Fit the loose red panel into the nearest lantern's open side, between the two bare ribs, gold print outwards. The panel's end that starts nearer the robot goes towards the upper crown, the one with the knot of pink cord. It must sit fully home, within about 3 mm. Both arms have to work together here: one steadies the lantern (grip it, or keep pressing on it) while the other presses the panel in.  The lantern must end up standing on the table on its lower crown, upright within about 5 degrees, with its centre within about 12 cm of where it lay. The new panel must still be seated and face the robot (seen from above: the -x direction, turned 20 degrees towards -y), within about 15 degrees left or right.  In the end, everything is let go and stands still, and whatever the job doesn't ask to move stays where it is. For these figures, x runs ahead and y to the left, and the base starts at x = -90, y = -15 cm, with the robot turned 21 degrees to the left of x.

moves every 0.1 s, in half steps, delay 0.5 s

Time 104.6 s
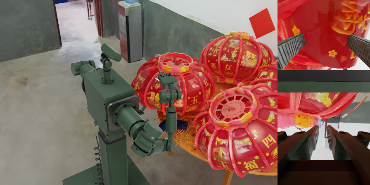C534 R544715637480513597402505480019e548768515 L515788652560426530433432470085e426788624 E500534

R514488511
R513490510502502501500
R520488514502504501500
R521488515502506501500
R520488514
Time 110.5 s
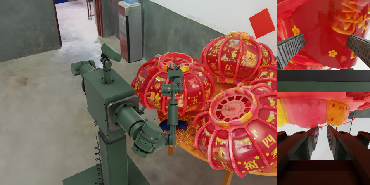C534 R564713657498506600400501498019e551762520 L515788652560426530433432470085e426788624 E500534

hold
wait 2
R500504500 L502498501
R500506500 L502496501501500503500
R500506500 L502496501500500504500
R499508502 L502496501497500505500
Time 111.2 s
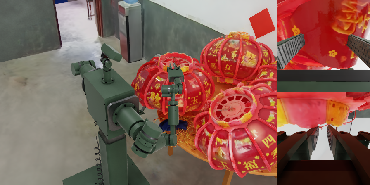C534 R564713656498506600400502498019e551762519 L515788652561426530433432470085e425788622 E500534

R499508502 L503494499
R500506500 L501494498498500503500
R500506500 L502496501
R499506502 L502494501498500503500
R501506503 L503494502e476496481
R500506500 L501494498498500503500e477498488
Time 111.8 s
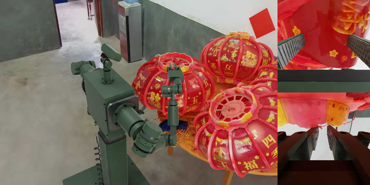C534 R564713656498506600400502498019e551763519 L516787652563429531435430471085e422787618 E500534

R500506500 L501494498
R499506502 L500496500499500502500
R499504502 L502496501500500504500
R500504500 L503496499
R500506500 L502496501498500503500
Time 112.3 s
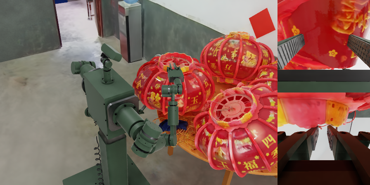C534 R564713656498506600400502498020e551763519 L517786653566432533438426472086e418786613 E500534

R500506500 L503496502
R499506502 L502496501499500502500e482500499
R499506502 L502496501498502503500e479500499
R500504500 L501496498
R500504500 L501496498
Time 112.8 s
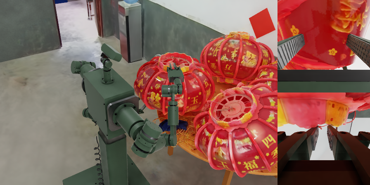C534 R564713656498506600400502498020e551763519 L517786653568435533440424473086e415785610 E500534

R499506502
R499506502
R500504500
R500506500
R499506502
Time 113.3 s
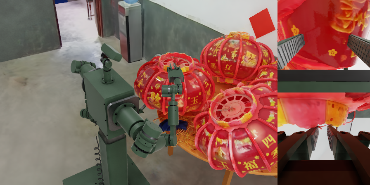C534 R564713656498506600400502498020e551763519 L518785653570436533442423475086e411784608 E500534

R499504502
R500506500
R500506500
R499504502
R499504502
R500506500
R500506500
R500506500 L500498500499498502500
R499506502 L502496501497498505500
R499504502 L502494501499500506500
R500504500 L502492501498500508500
R498506499 L503492502496500507500
R497506501 L503492502496498507500e468492490
R496506502 L503490502498498508500e465494493
R496506502 L503490502498500508500
R497506501 L506488501497500505500
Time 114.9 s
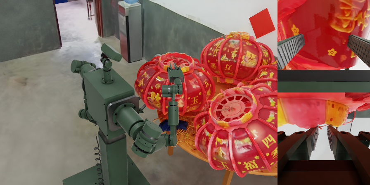C534 R565713656498505600400502498020e551762519 L519785654573441535446419477086e408783604 E500534

R497506501 L508486502498498503500
R495508501 L509486505 B500500506
R495506501 L508486502e490500501 B500500508
R495506501 L508486502e492500502 B500500511
R495508501 L510486503 B500500513
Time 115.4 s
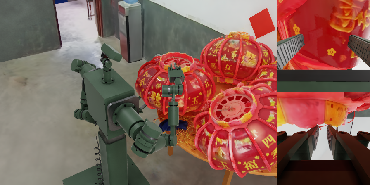C534 R566712656499505600400501499018e551763519 L519785653577447536451415479088e402781601 E500534

R496506502 L510486503 B500500515
R495506501 L508486502 B500500516
R495506502 L507486504 B500500517
R495508502 L509486505 B500500519
R495508502 L510488503 B500500520
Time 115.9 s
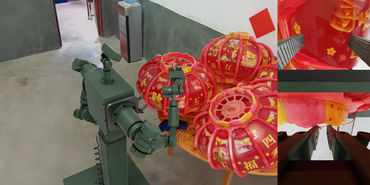C534 R568712654501505600400501501018e550763517 L521785652577448536451415480088e402781602 E500534

R495506502 L508486502 B500500521
R495506502 L507486504 B500500522
R496506503 L507486504 B500500523
R495506502 L510486503 B500500524
R496506500 L510486503 B500500526
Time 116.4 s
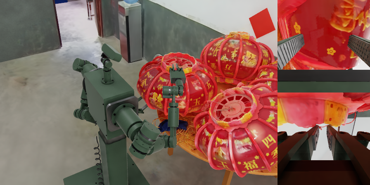C534 R569712652502505600400501502018e550762516 L522785651578448535451415481088e402781602 E500534

R496508500 L508486502 B500500527
R495508502 L508488502 B500500529
R495508502 L508488502 B500500531
R495508502 L508488502 B500500533
R495508502 L507488504 B500500535
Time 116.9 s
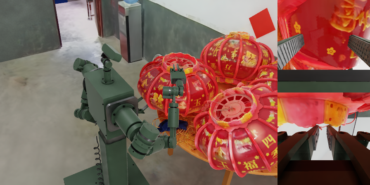C534 R570712651503505600400501503017e550762515 L524784650578448534451415481088e403780603 E500534

R493508501 L507488504 B500500537
R493508501 L508488502 B500500538
R495508502 L508488502 B500500540
R495508502 L508488502 B500500543
R495508502 L507490504 B500500545
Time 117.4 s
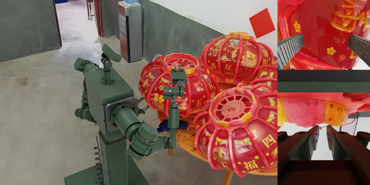C534 R572712649505505600400501505017e549762513 L525784649579448532451415482088e404780604 E500534

R495508502 L508488502 B500500547
R495508502 L508488502 B500500549
R495508502 L508488502 B500500551
R495508502 L508490502 B500500552
R495508502 L508490502 B500500553
